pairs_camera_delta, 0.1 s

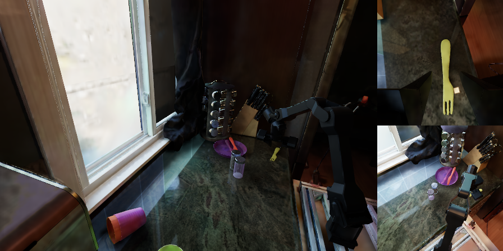R 471 114 989, 28 65 70, 81 23 -54, 45. Camera 546, 1 -92 -40

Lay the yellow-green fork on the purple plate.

position x=+2 y=+20 z=+9 rotation rx=-0.3 ry=-0.9 rz=-0.4 grip=-14
